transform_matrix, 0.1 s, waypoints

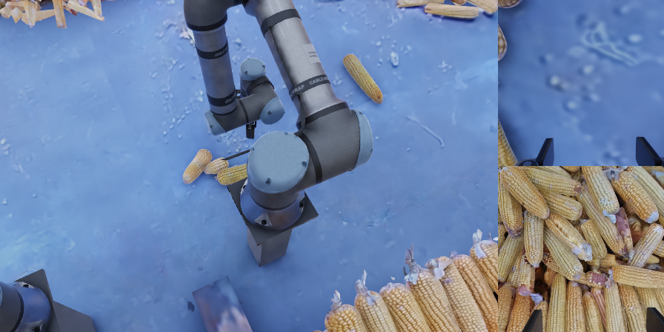R 368 -368 843, 46 -1 -89, 0 -100 1, 87. L -391 447 79, 4 -2 -100, -85 53 -4, 72. Camera 327 82 1410, -40 20 -90, 44 90 0
right matrix: 0.887 0.003 0.461 0.368 0.008 -1.000 -0.008 -0.368 0.461 0.011 -0.887 0.843; gripper: 0.087
left matrix: -0.532 -0.846 0.039 -0.391 -0.847 0.532 -0.019 0.447 -0.005 -0.043 -0.999 0.079; gripper: 0.072

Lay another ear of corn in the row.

left matrix: -0.352 -0.934 0.058 -0.301 -0.936 0.352 -0.016 0.381 -0.006 -0.060 -0.998 0.099
